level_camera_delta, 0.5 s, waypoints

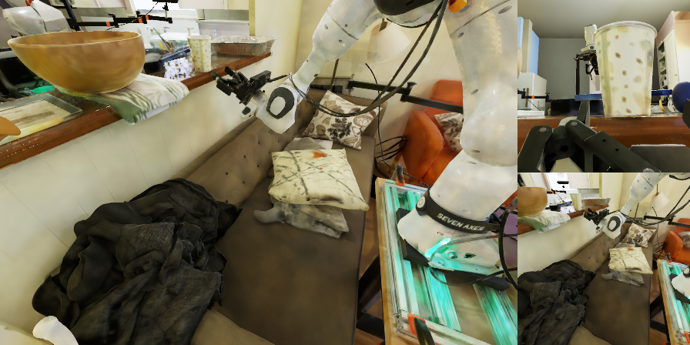R -148 195 857, -78 -49 38, 44 0 90, 88. Camera 802, 1 63 78, 100 -2 0

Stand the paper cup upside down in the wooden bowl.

R498503500499500498501
